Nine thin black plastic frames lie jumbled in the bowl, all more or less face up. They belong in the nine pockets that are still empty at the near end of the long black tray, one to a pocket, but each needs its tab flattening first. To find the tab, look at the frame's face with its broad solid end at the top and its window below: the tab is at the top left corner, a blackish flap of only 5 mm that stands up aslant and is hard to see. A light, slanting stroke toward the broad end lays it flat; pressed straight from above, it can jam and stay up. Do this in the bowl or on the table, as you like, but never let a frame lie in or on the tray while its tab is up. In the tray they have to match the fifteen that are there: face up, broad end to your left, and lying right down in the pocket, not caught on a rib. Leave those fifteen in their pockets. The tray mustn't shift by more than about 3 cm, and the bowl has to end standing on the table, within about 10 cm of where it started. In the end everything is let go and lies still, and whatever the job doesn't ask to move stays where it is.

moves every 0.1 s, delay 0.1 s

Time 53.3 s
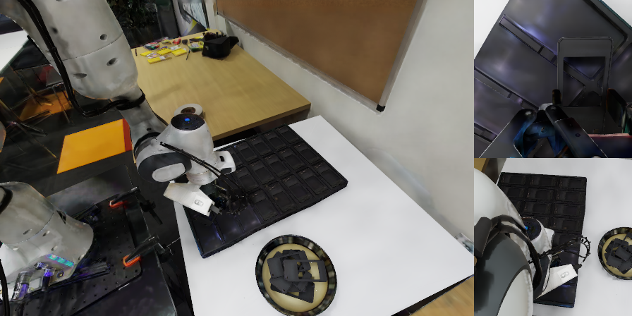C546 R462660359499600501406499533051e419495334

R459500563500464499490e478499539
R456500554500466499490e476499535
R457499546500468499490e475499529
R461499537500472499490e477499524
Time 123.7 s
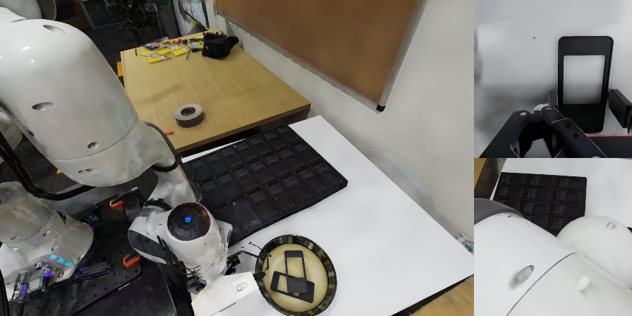C546 R471673298500600500409500458063e433506307

R501497500
R501491500
R502490508
R503494516
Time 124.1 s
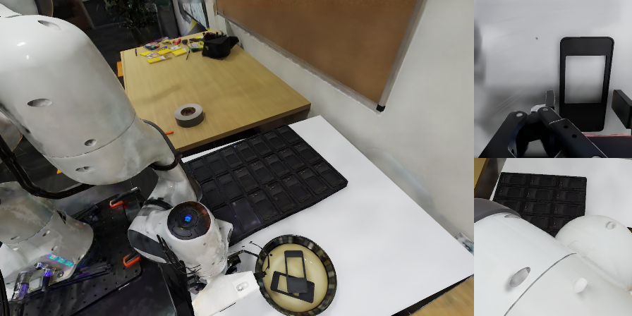C546 R472671299500600500409500458063e433505307

R503499513
R501501510
R499502507
R499502511500501500500
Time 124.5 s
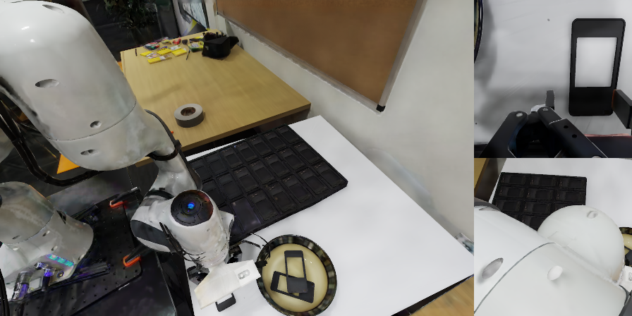C546 R472670304500600501409500457063e432504310

R500502509
R499503504
R498505503
R498504504
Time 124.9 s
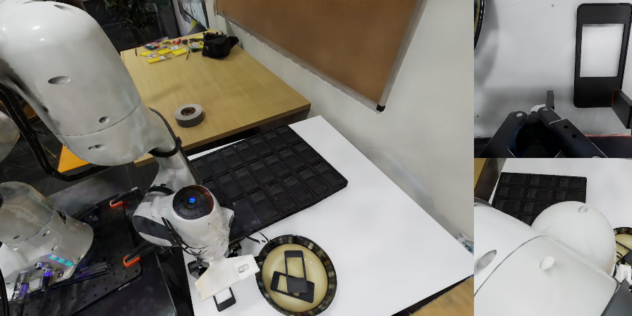C546 R472671307500600501409500458063e432504312

R499504504
R499503503
R499505503
R499505502
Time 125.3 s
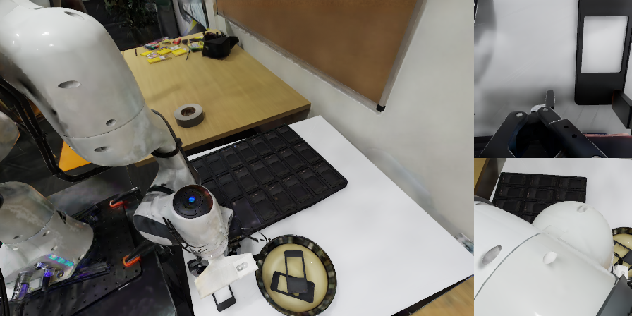C546 R471673308500600501409500458063e433505312

R500503501
R500502501
R500502501
R500502501
R500502501
R500502501
R500502501
R500502501
R500498501
R500493501
R500493494
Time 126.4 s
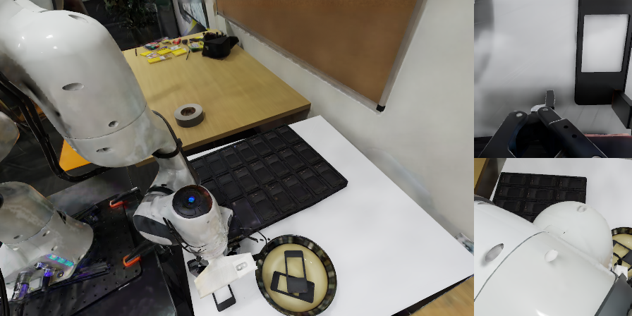C546 R471673309500600501409500458063e434506312

R499493486
R498497480
R498498481
R499499484
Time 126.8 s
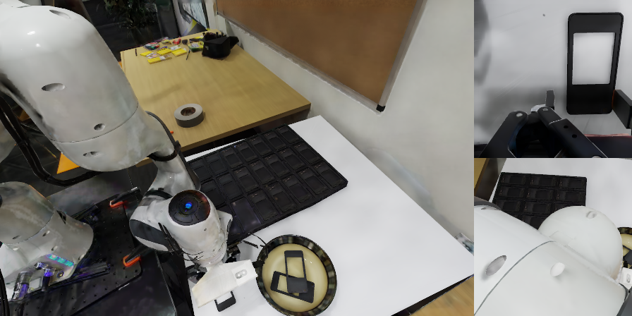C546 R471671302500600500409500459063e432504309

R499501485
R500504491
R500507496
R501506501
